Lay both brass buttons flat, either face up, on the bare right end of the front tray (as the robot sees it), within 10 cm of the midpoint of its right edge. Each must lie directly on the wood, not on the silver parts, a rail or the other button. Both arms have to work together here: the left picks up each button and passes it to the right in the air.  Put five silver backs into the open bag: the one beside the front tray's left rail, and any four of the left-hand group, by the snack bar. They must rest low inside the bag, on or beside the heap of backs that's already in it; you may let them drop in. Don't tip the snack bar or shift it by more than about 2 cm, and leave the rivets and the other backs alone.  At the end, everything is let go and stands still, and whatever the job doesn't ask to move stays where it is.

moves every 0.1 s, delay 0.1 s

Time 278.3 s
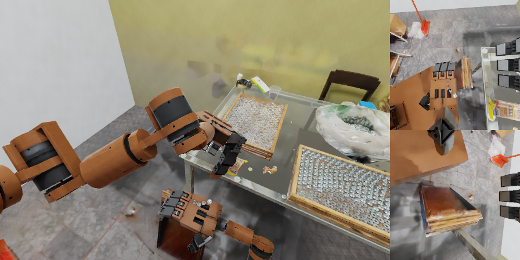C542 R492705320502599487526487404114e575638240 L511625346464578448450530581115e429588306 E500541

hold
B500495499
B499490498
B499485497
B498482497
B498480496
B498480496
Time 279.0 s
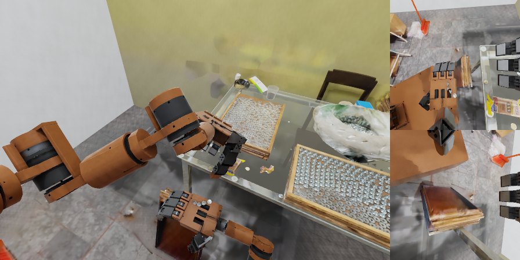C541 R492704323502599487526487404114e575636243 L511624348464578448450530581115e429587309 E500541

B498480496
B498480495
B498480495
B498480496
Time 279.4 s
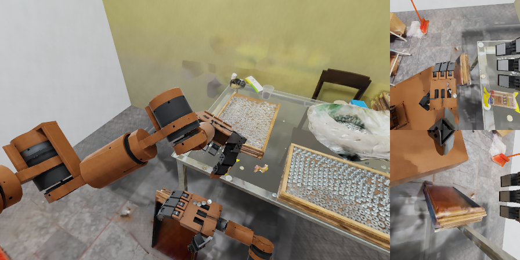C542 R494704320502599487526487404114e576636240 L513624346464578448450530581115e430587306 E500541

B498480496
B499480495
B499480496
B499479496
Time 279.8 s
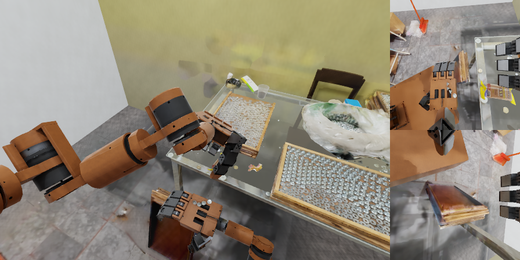C542 R488707320502599487525487404114e570639240 L508627346463578449451530581115e425590306 E500541

B498479496
B498479495
B498480495
B498480496
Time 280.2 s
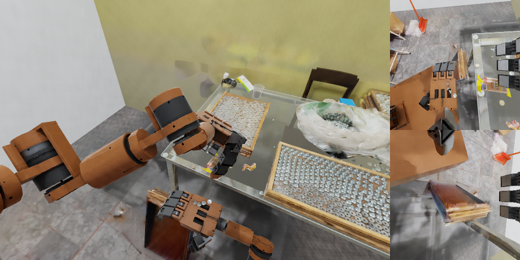C542 R495705320502599487525487404114e577637239 L515624345463578449451530581115e432588306 E500541

B498480496
B498480496
B498480496
B498480495
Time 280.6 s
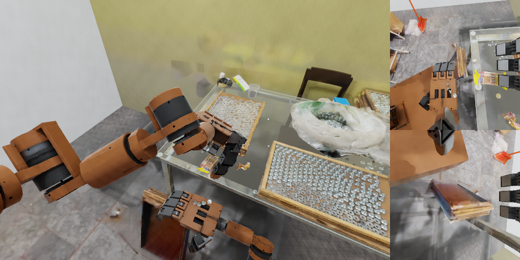C542 R488704316502599487525487404114e571636236 L508624342463578449451530581115e425587302 E500541

B499480495
B499480495
B499479495
B498479496
